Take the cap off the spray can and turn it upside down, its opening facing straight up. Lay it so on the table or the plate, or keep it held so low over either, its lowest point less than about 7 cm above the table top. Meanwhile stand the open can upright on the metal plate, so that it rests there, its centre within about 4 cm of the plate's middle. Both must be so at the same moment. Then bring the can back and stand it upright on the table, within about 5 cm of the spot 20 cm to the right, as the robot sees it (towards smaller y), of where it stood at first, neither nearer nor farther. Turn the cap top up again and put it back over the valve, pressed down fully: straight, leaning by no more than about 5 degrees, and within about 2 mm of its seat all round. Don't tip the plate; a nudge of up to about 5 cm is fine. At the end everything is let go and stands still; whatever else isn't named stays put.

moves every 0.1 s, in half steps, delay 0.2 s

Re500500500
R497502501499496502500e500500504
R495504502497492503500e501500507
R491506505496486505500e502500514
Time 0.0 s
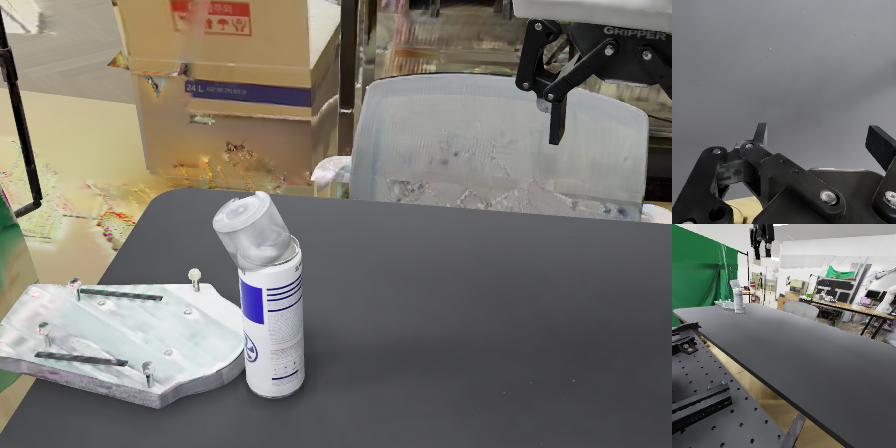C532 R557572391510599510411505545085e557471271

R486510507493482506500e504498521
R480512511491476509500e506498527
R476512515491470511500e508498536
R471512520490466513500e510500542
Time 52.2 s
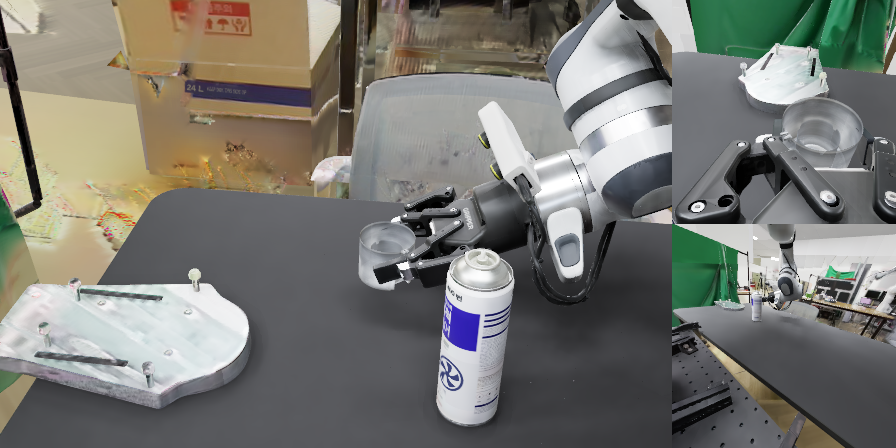C532 R513625438406534497497500600059e574522350

R500506500
R500504500
R499504502
R499504502
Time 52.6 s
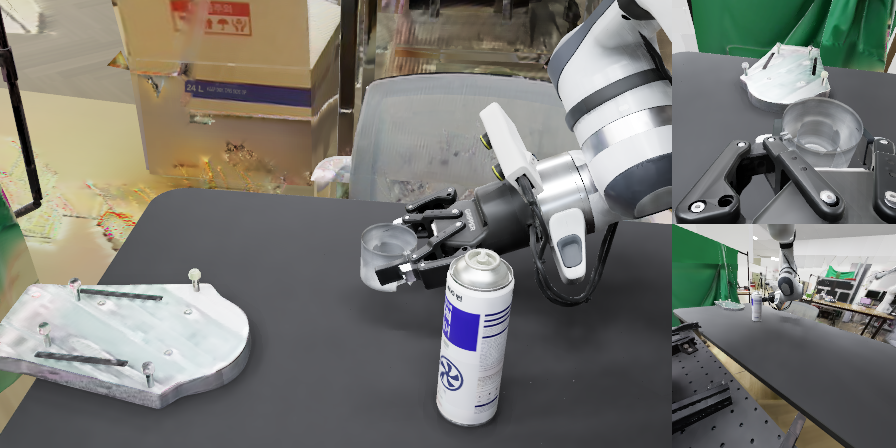C532 R514625437406535497496500600059e574522350

R498504504
R498502504
R498502504
R498502504
R500480500504498506490
R502460496505498513490
R508426492509496524490
R513400490512496532490
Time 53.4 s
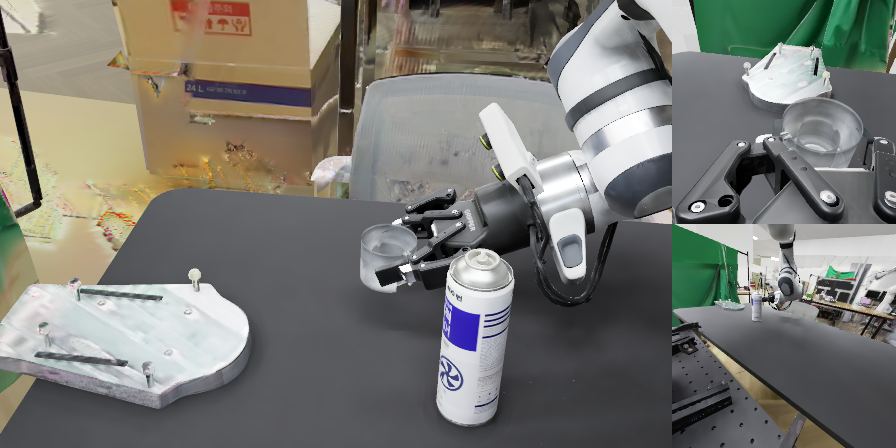C532 R513624436406533495495500600059e574522350

R517378492515498540490
R517366492517500545490
R515374491517502545490
R511384490517504540490
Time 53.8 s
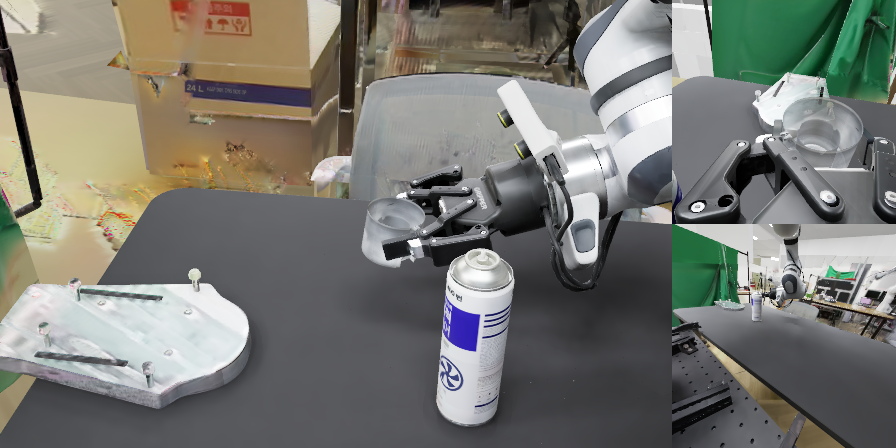C532 R515610434402519491490496599059e578520349

R506410492514504532490
R501430492511506525490
R495454496556504522490
R495470498600506520490
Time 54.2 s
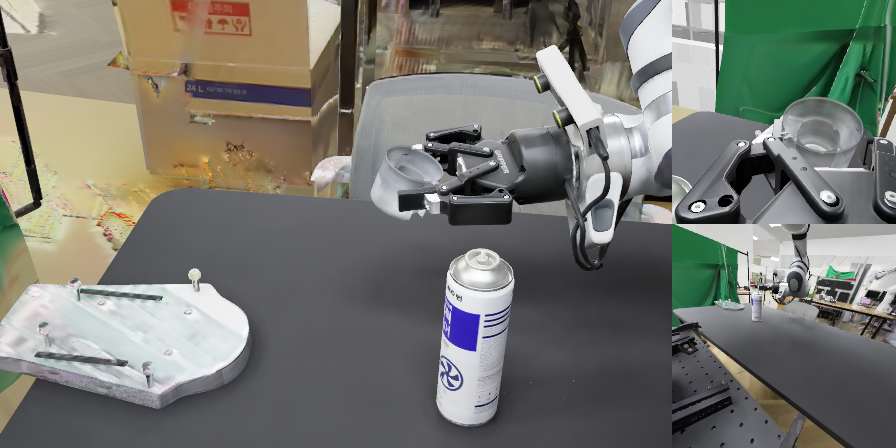C532 R517597433401504490490489599059e582518347

R496480500631506521490
R497484501606508516490
R499488502614508515490
R501490503629508515490
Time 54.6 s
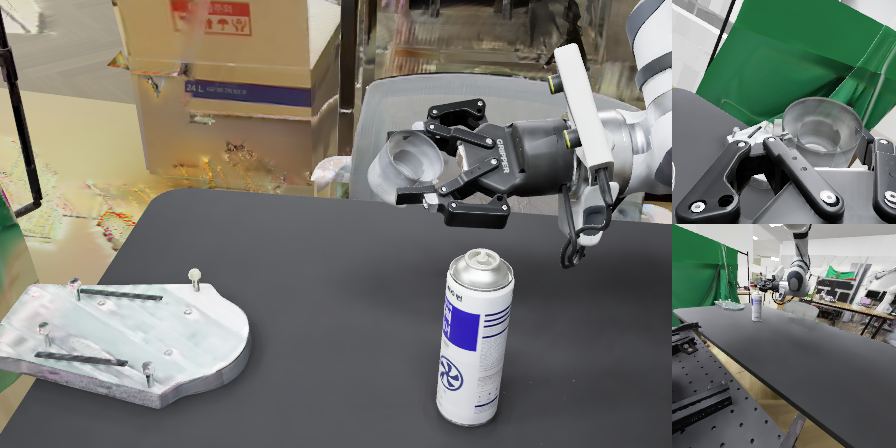C532 R517595432401501490491443582059e584518347

R500492504642508515490
R500494504611508512490
R500498504618506510490
R498500504630506512490
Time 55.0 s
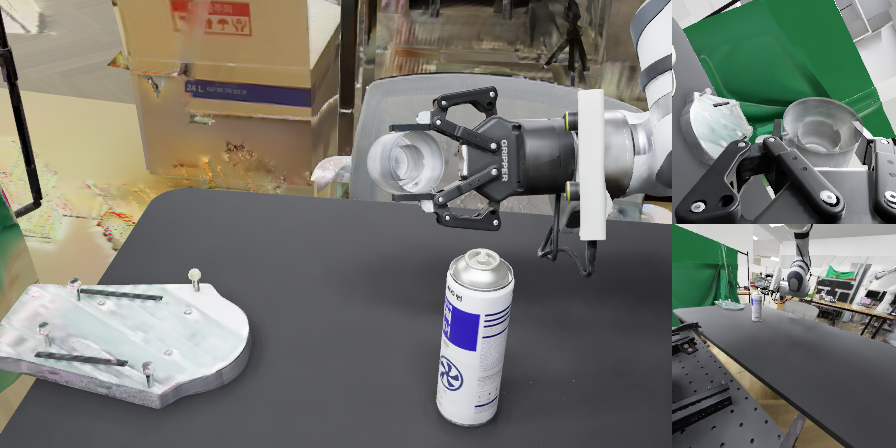C532 R517593432400499491498406535059e585518346

R498502504646506512490
R498504505612508510490
R499506506618508510490
R499506506630508512490
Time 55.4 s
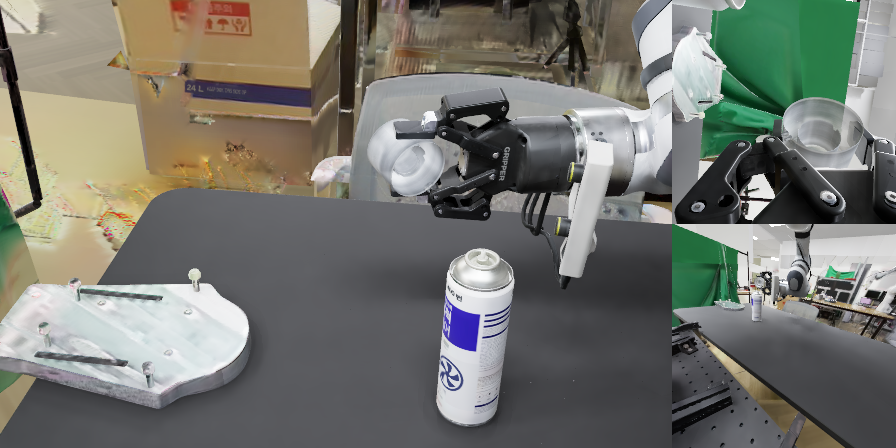C532 R517593432400499491503403475059e586518346

R499506506650508512490
R499504506656508512490
R499504506620506509490
R499504506622506510490
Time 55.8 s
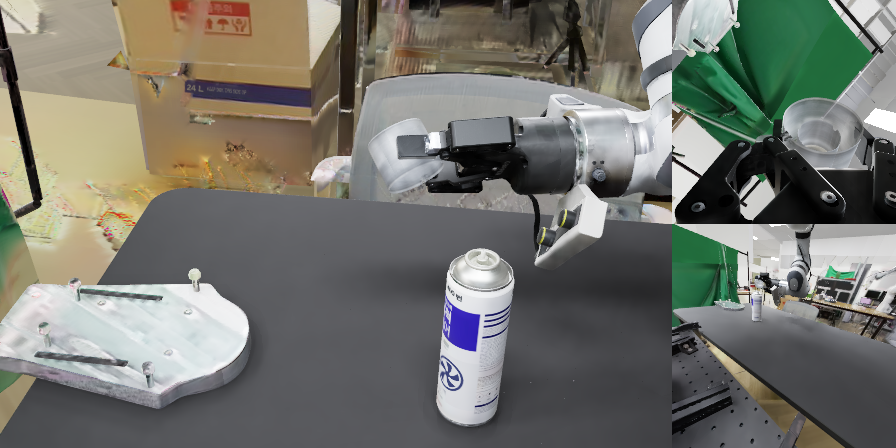C532 R517593432400499491507438422059e588518345

R510498487589506515490
R521494472563508521490
R536486448538506528490
R547480429527506534490
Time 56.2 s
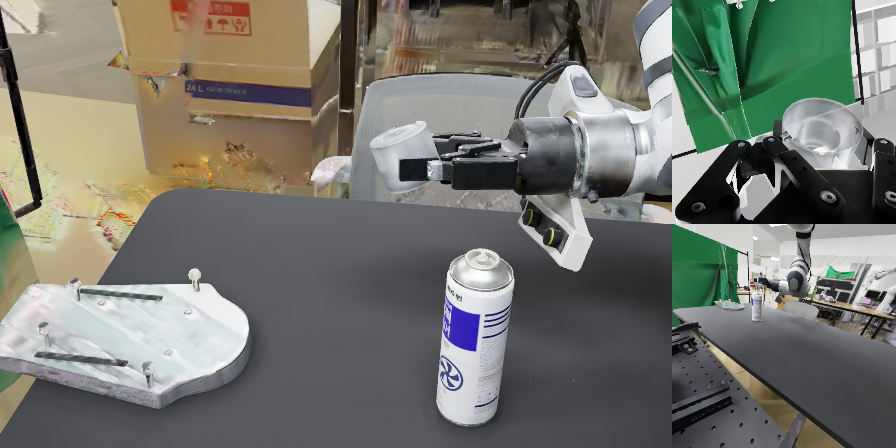C532 R517593431400498491509480402059e591519345

R541478437519506530490
R541476433517506531490
R539474432517506531490
R532474438515506531490
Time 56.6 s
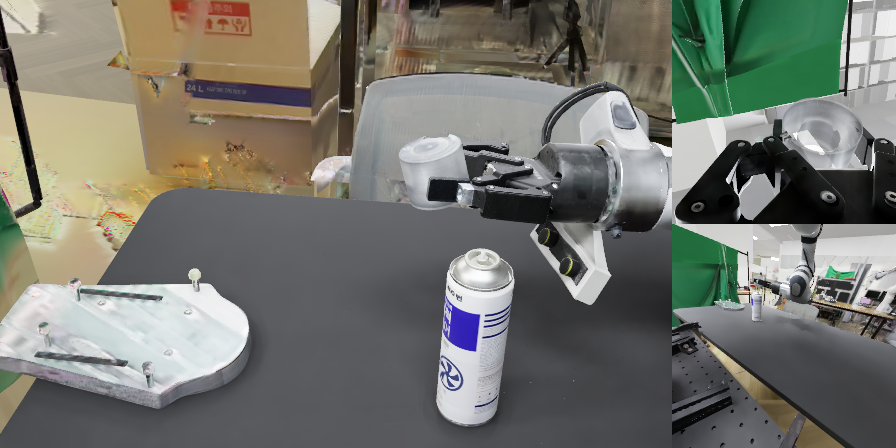C532 R524591421402485491511489401059e596519342

R530482441514506528490
R525490448514506524490
R522496455514506522490
R515496467512506516490
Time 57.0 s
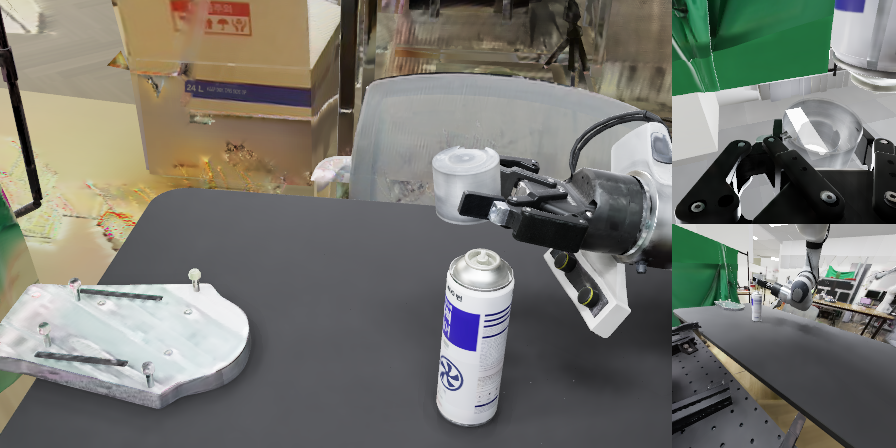C532 R530589412404473491511493401059e601519340

R511500476511506514490
R506504481510506511490
R505506485511504509490
R506508485509504509490e528520491
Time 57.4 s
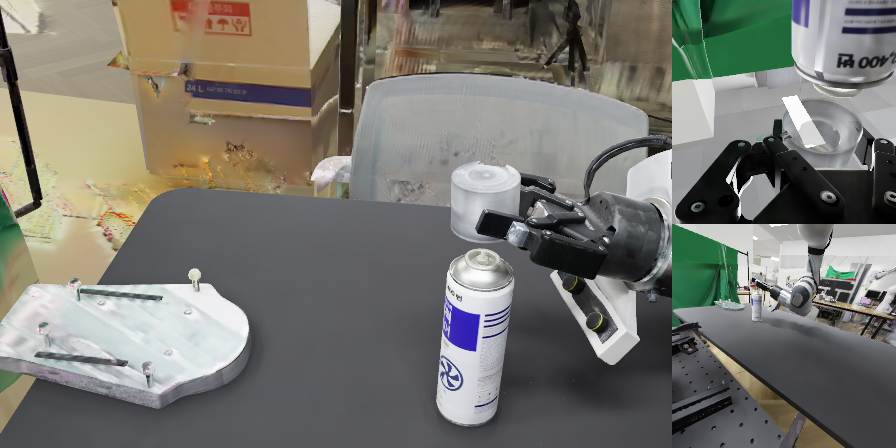C532 R532590408406468491511496401059e604521339

R505506489509506509490e528518491
R507506494510506507490
R505510498508508506490
R503508499509506504490
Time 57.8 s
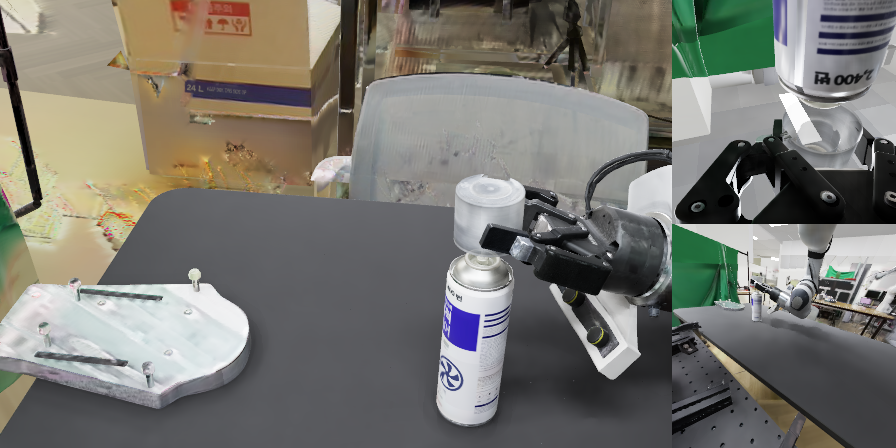C532 R533592406406466490512496401059e606523339

R499504502509506504490
R497500503509506504490
R498498505510506502490
R498498505510506502490
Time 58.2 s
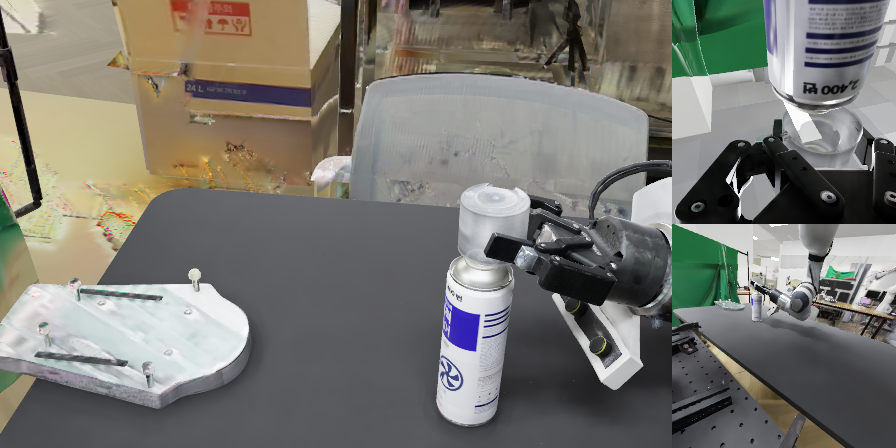C532 R533593405407466490512496401059e607524339

R499498506510506502490e517508492
R499498506508506501490
R500502504504506502490
R501504503
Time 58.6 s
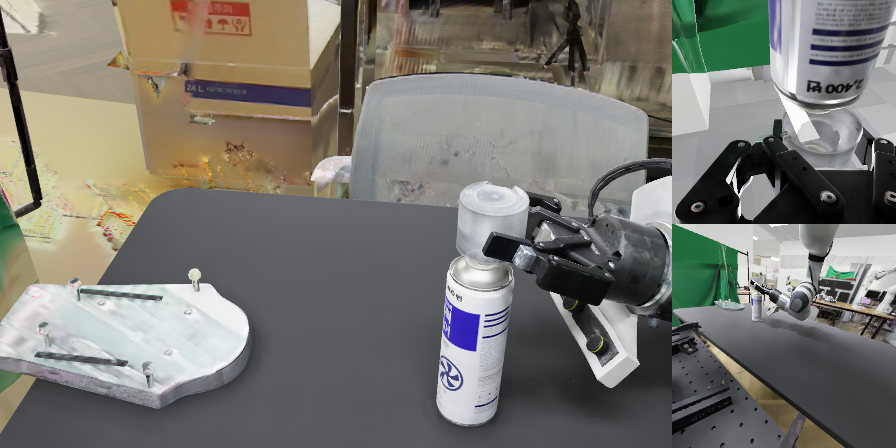C532 R533593405407465490511499401059e607525339

R498504499
R496502498
R495500498
R496498498
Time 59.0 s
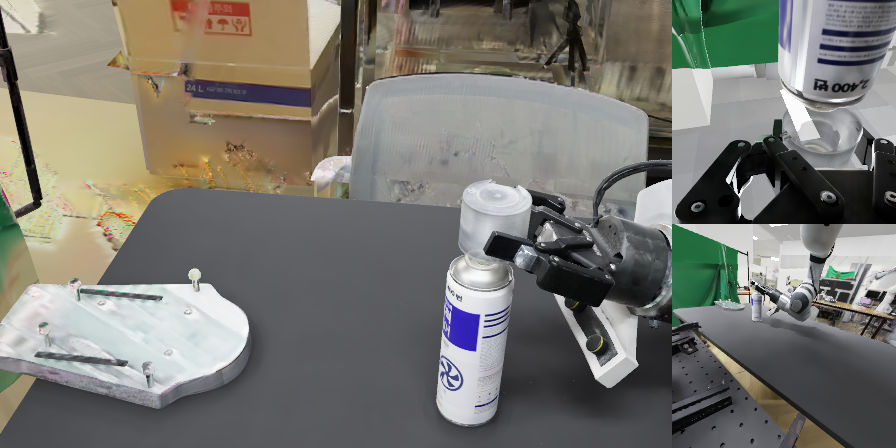C532 R534593406407464492509500400059e609526338

hold
hold
hold
hold
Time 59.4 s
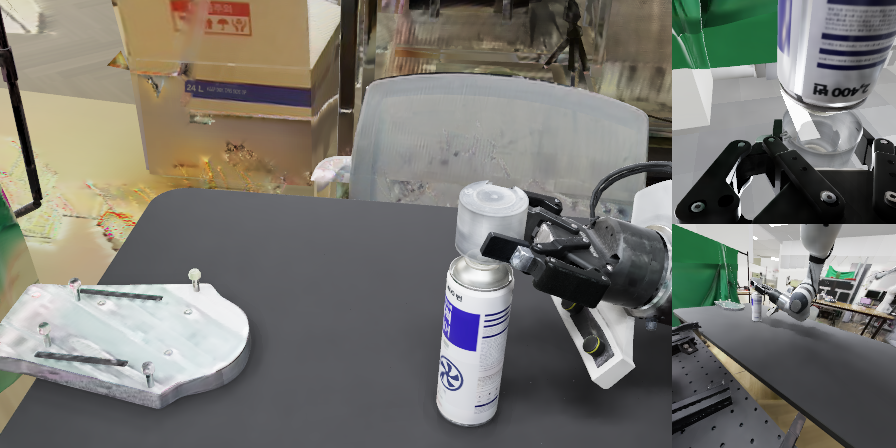C532 R533593406407464492509500400059e609526338

R499504502
R497508503
R495518507
R493524506
R493532506
R493536506
R495538507e509544510
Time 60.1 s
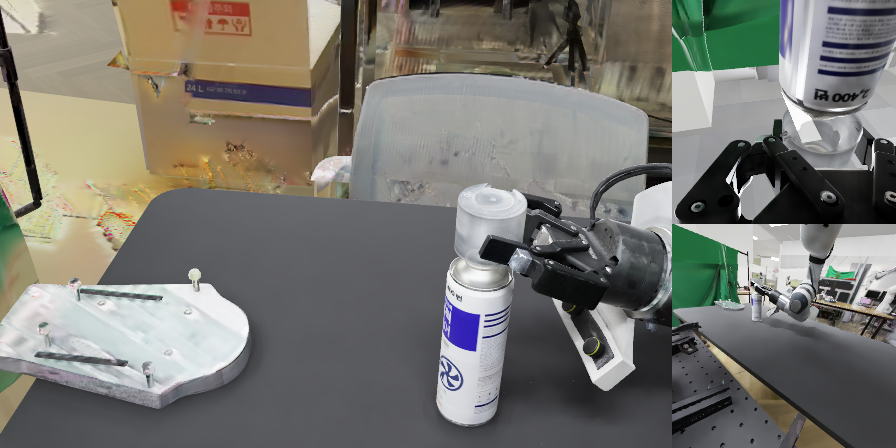C532 R533595406407465493508500400059e609526338

R497536507e509546509
R500532511
R503526512
R505524513
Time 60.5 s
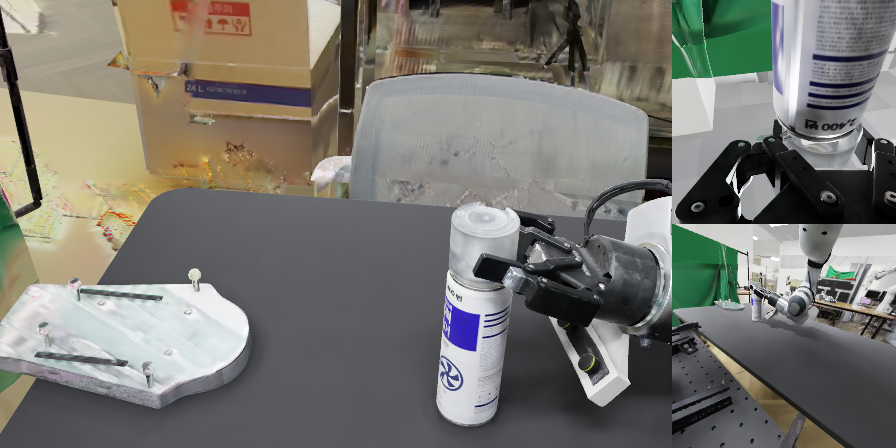C532 R531599405406466492509499400059e610529339

R506524511
R504524511
R503526508e514542502
R503524508e515542500
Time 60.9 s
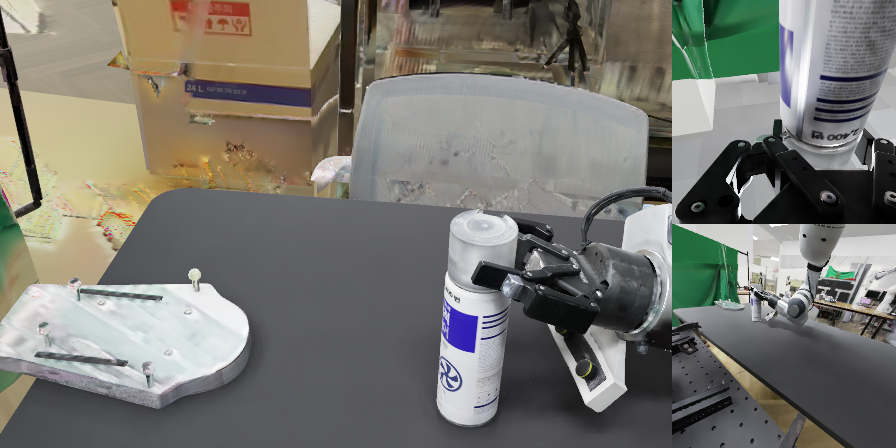C532 R532601406406466492509499400059e611531339

R503524508
R505524509
R503524508
R501524507
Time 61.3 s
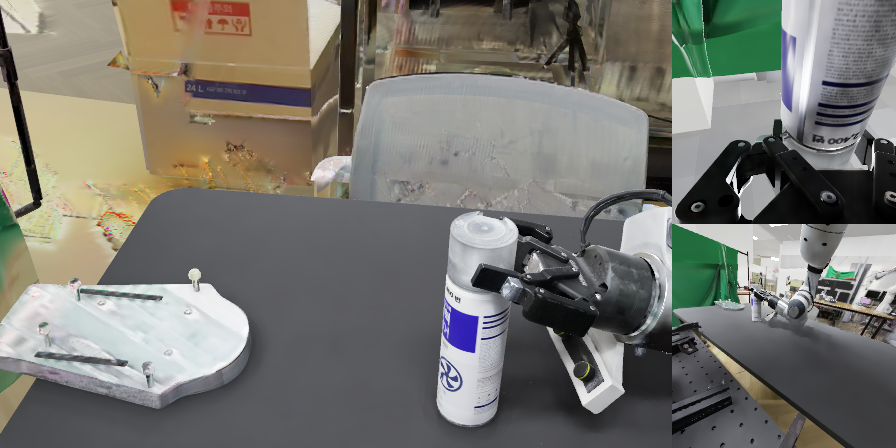C532 R532601406407465492509500400059e612533339

R499522506
R500518504
R499514502
R501514503
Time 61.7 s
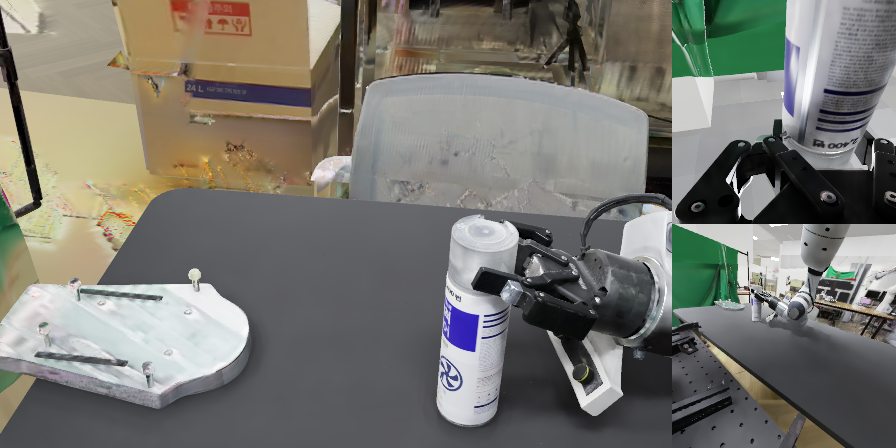C532 R532602407407464492508501400059e613535339

R501514503
R501514503
R501514503
R501514503
R501514503
R502514501
R502514501
R502514501
R502506501499498497526
R502500501499498497526
R502500501499498497526
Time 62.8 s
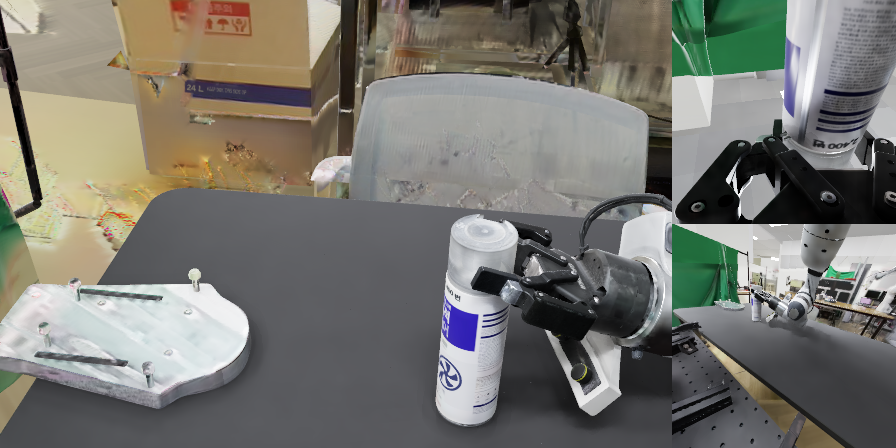C532 R532602407407464492509501400059e613536339

R501494503498498499520
R514486504499498502511
R526482505
R548476506
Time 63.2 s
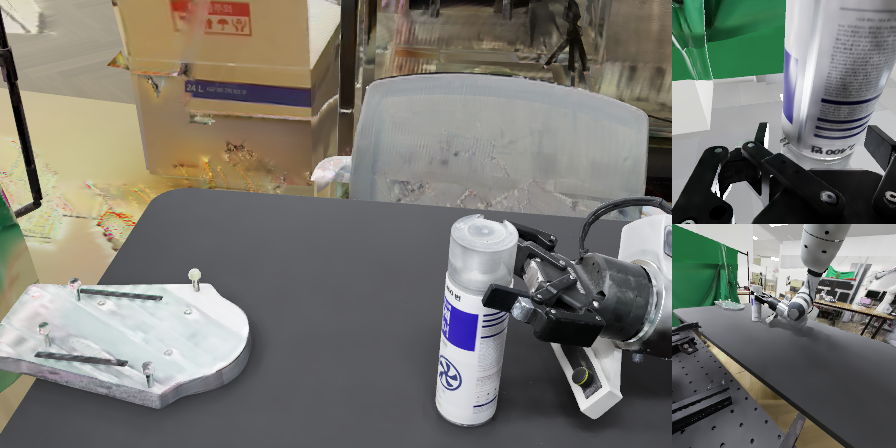C532 R532604407406466491509501400085e613536339

R563470506e524496480
R577458503e528492475
R580450502498498505500
R567448501497498507500
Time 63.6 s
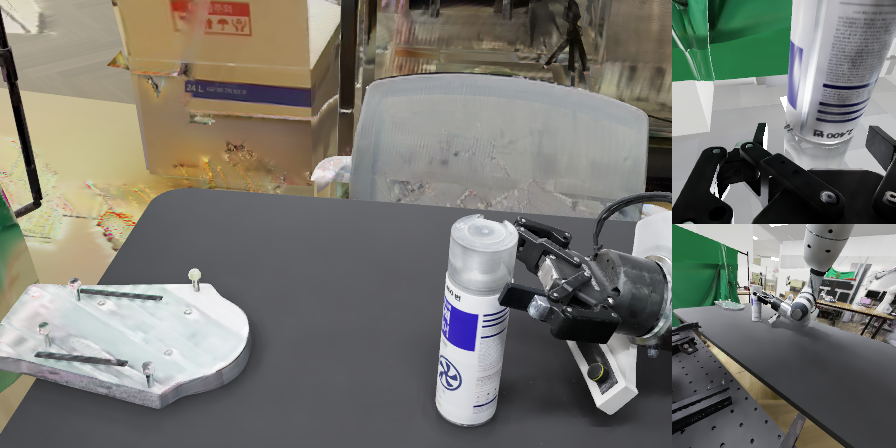C532 R538604408406468492508502400085e615536337

R561440501497496507500
R556432501498494505500
R548434499498494504500
R540436498498494504500
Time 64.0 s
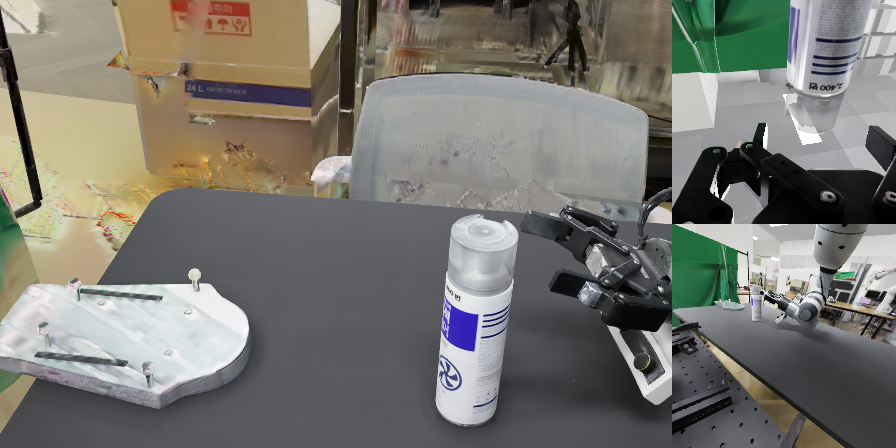C532 R548600409406466493507501400085e618536334

R527448494499494502500
R515456491498494504500
R507462490498494504500
R502466490498494504500
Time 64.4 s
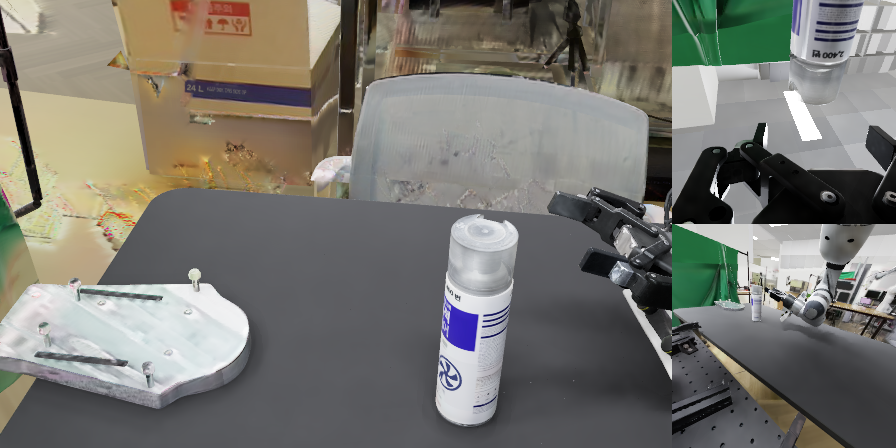C532 R553597410406466493507501400085e620535333

R502466490498494504500
R502466490498494504500
R501470492
R502478496
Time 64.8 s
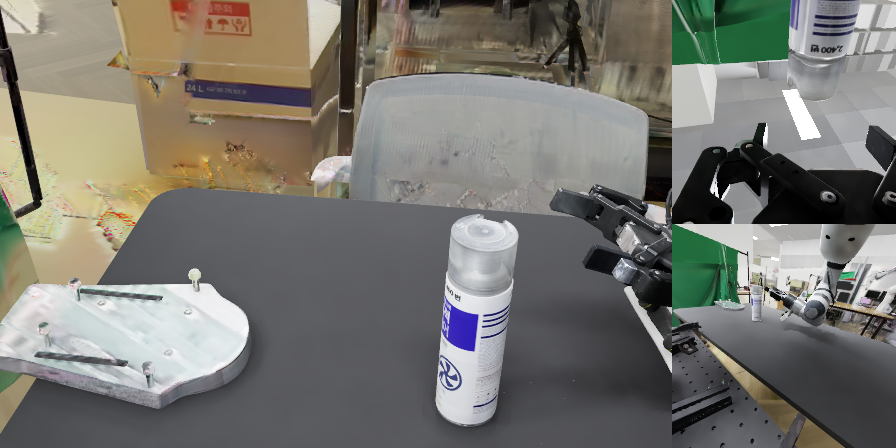C532 R553595409407465492508501400085e619534333

R498488499
R498496499
R496500500
R496502500
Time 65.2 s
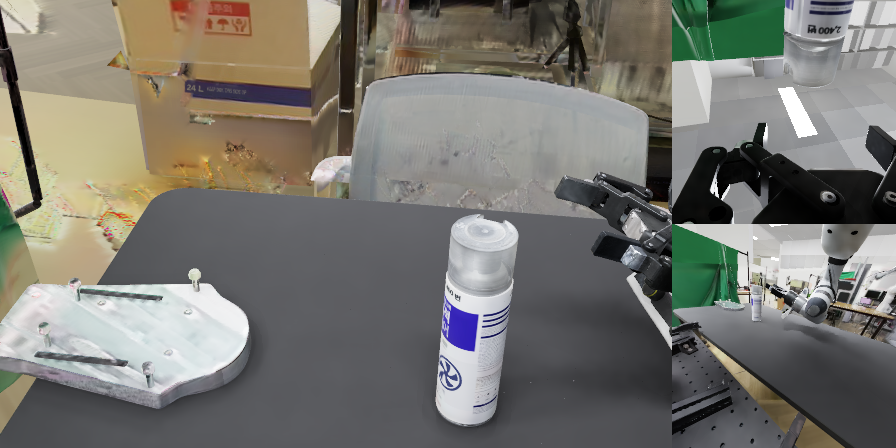C532 R554592409407465490510501401085e619533332

R496502500
hold
R498502504
R500502504
